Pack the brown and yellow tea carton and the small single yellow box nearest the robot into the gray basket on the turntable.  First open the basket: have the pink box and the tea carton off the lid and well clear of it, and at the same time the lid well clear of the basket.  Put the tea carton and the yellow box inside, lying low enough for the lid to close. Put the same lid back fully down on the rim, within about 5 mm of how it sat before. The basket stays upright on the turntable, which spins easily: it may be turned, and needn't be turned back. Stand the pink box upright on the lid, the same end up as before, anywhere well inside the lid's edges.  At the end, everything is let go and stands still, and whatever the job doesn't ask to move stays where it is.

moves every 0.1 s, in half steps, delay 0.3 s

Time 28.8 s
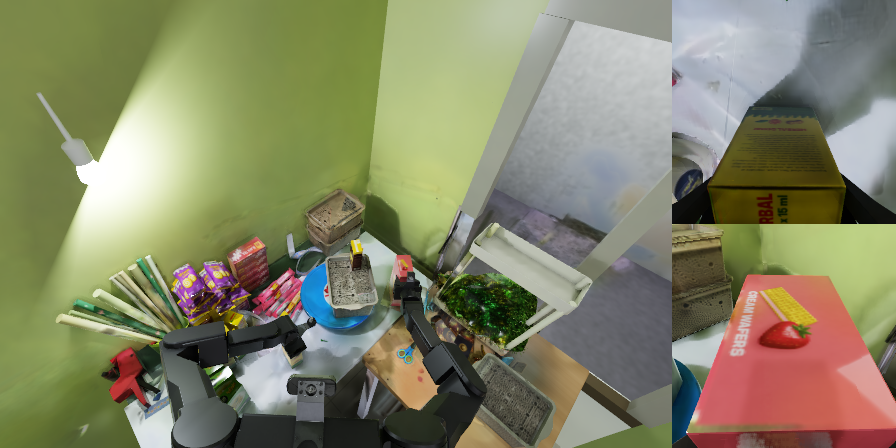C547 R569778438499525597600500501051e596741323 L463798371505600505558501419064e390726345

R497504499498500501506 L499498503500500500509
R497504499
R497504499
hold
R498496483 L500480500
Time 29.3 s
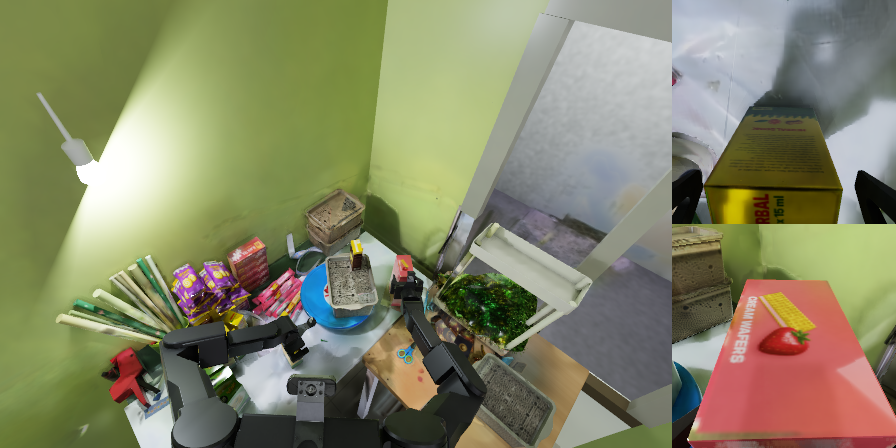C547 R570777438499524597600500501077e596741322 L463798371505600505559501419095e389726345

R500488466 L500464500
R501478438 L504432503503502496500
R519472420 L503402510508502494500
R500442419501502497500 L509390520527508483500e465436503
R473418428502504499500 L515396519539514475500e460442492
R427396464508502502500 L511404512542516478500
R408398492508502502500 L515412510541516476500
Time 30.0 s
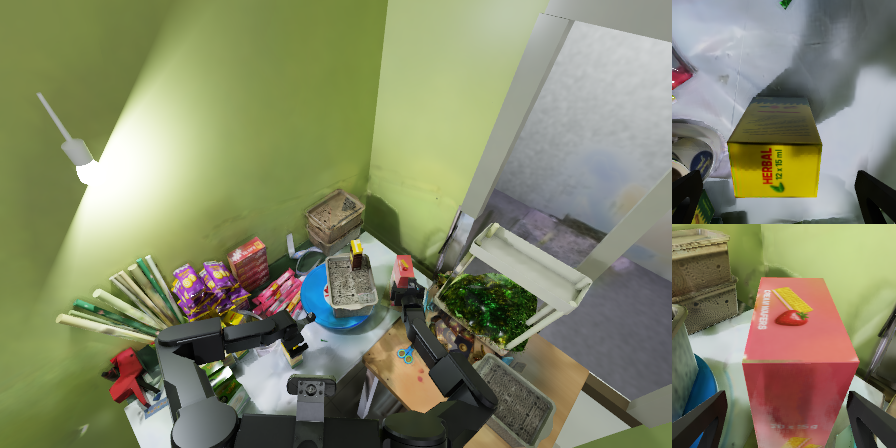C547 R569773427501526596600500499077e601742316 L464786372508599508559502419095e387721345

R382432513508488502500 L514420506535514477500
R360450522511474503500 L511428508532512479500
R384486516507474501500 L506440508527510483500
R408504515506476499500 L504450507520506487500
R436506516504484498500 L503462505516504492500
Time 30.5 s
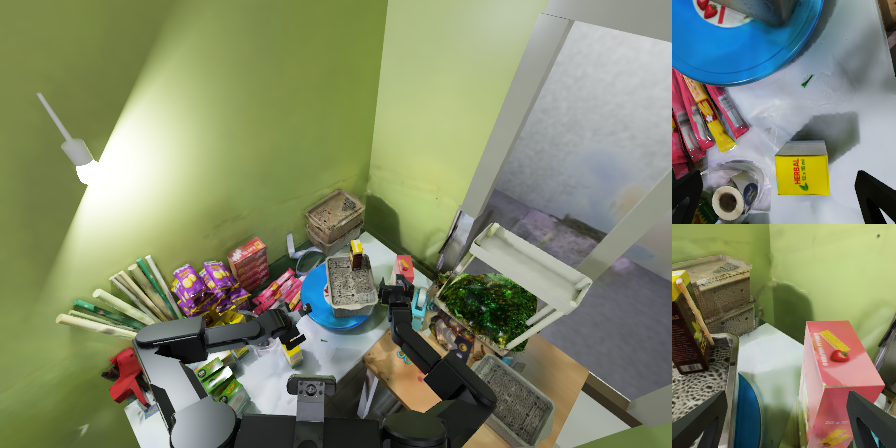C547 R551755421500523597600501499077e600742318 L467765377530587538551519416095e378713342

R457508518501490497500 L503466505514504493500
R470504516503492496500 L501478502509504495500
R478504514503494496500 L496486502
R492504511 L497490504e496506493
R503500510 L497490504e497506495
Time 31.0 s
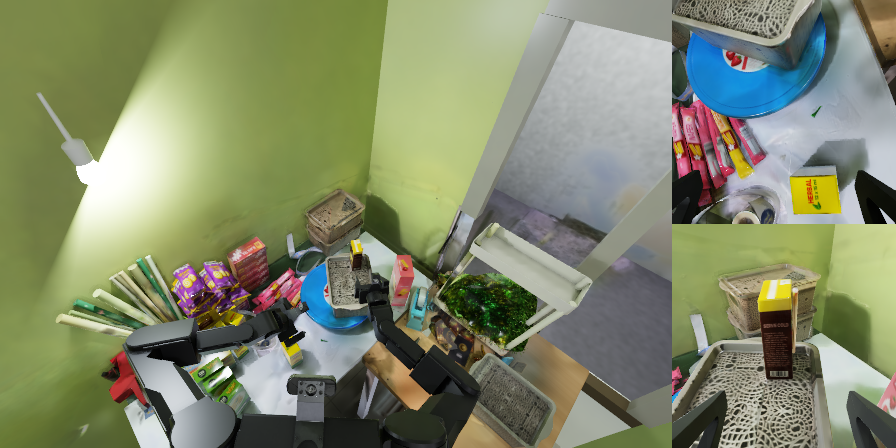C547 R529755422482519596598502518077e592744324 L469757378540578548549526417095e374711339

R510498511 L499492503
R510498511 L498502496
R510498511 L498502496
R510500511 L498502496
R506498508
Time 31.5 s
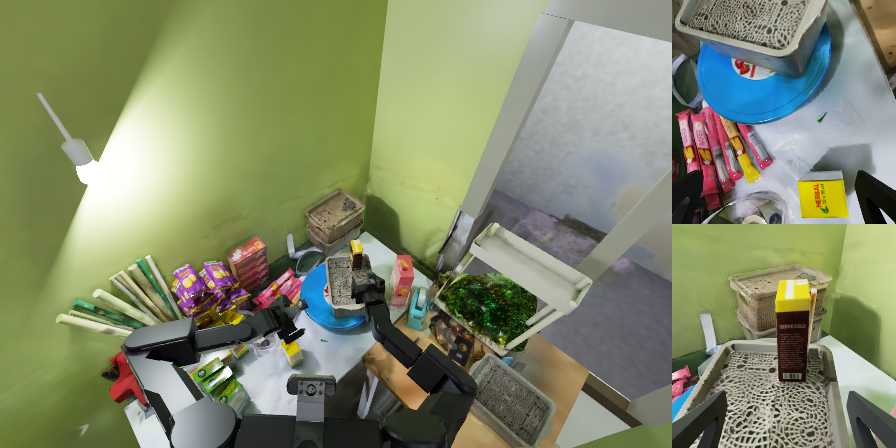C547 R526756423479519596598502521077e591745325 L469754380541576550549528417095e374711338

R504502503
hold
hold
hold
R499506516504500500500
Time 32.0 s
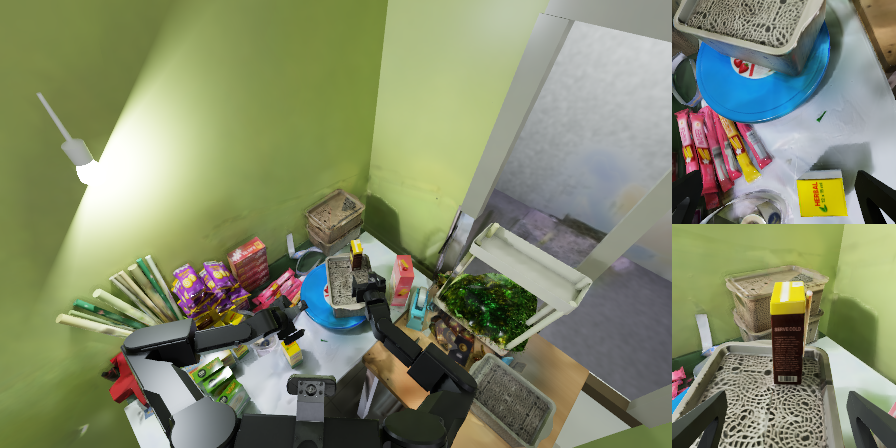C547 R527755424480519596598501520077e590744326 L469754379541576550549528417095e374711338

R495512530508502502500
R493526551511504503500
R485532562516504505500
R495534573514506504500
R499534575508508502500
R507522569504508503500
R502516560501506502500
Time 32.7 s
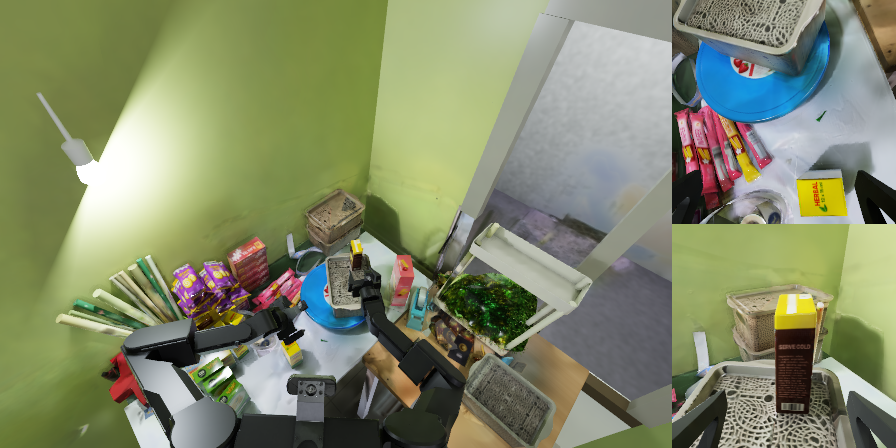C547 R523759434479506598598500521077e583746330 L469754379541576550549528417095e374711338

R503510544
R503508535
R502506526
R501504522
R500502513
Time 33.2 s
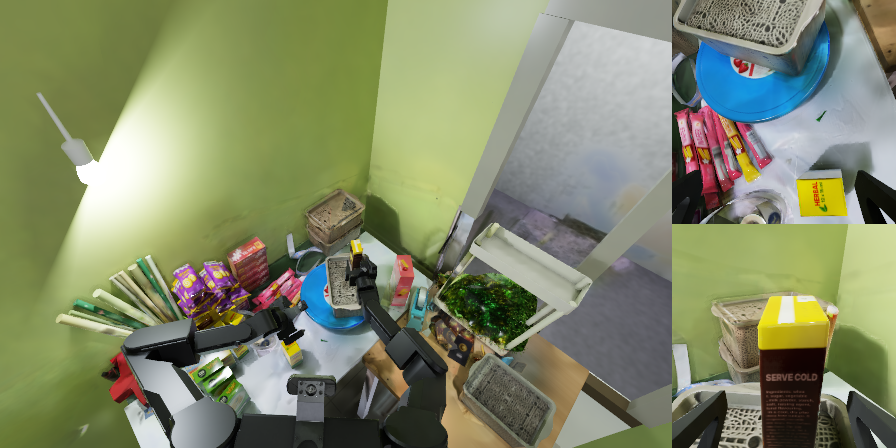C547 R522762447482501598598499518077e573745338 L469754379541576550549528417095e374711338

R500500504
hold
hold
R500500500500500504460
R500500500500500504460
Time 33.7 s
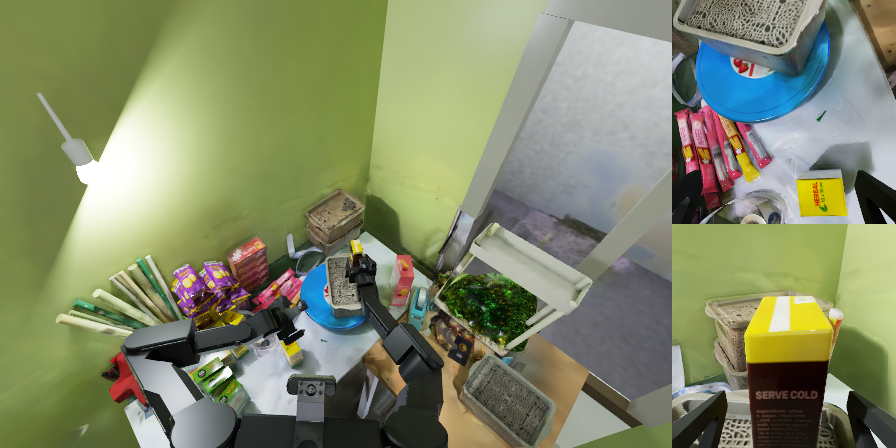C547 R522763451482502598598498518077e570744341 L469754379541576550549528417095e374711338

R500502500499500503460
R499502498498500501460
R500502500498500501465
R497500499501500502465
R500502500500500500465
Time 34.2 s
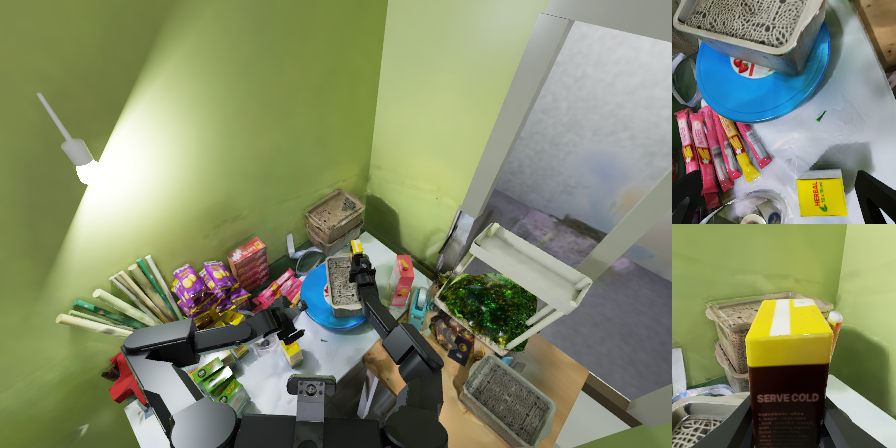C547 R522762451482501598598500518036e570744341 L469754379541576550549528417095e374711338

R499488498 L503500510499492498500
R499470498 L505500518500486496500
R502442499 L517500532500476491500
R500412500 L527500542499470489500
R523382497497502499490 L536500551500464487500
R544360493487504498490 L528502566500454487500
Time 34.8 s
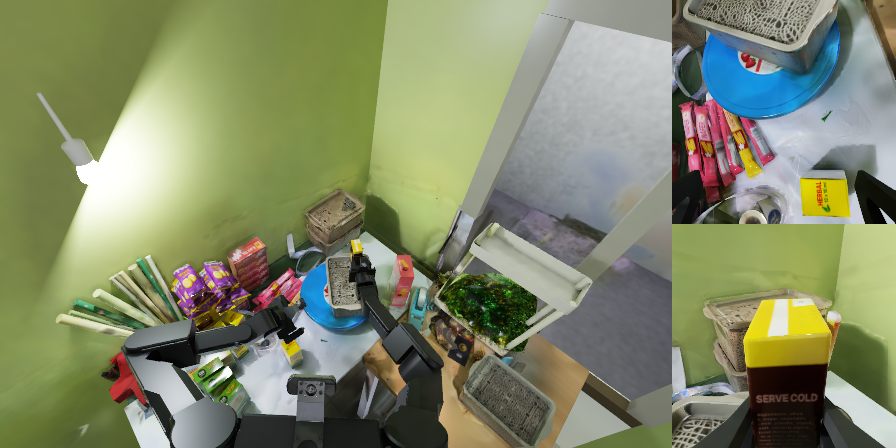C547 R522762451483505598599501517035e571743341 L468754381538576553556527422095e375713339

R563360487483506498490 L529504568499454485500
R575380483478508498490 L532504569500454487500
R563406482480506497490 L528506569500452487500
R553422485482506496490 L530506570500452487500e589534536
R540430490487504498490 L528506571498452488500e591526535
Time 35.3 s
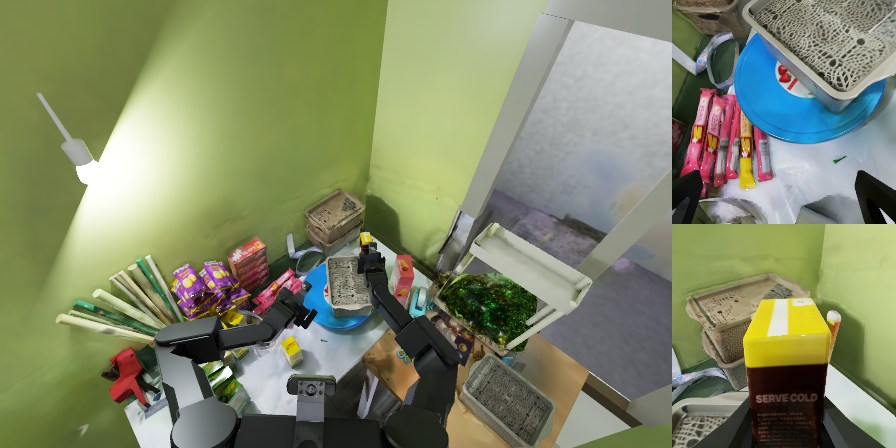C547 R532747448489528596599501511035e582734341 L473753394524572565583519448095e389722347

R530436493494502497490 L528510571497452486500
R524448494496502497490 L530510574500452487500
R522456495496502497490 L532512578498450488500
R514464497 L546530575498462492500
R507464501508498498490 L557542574500474496500
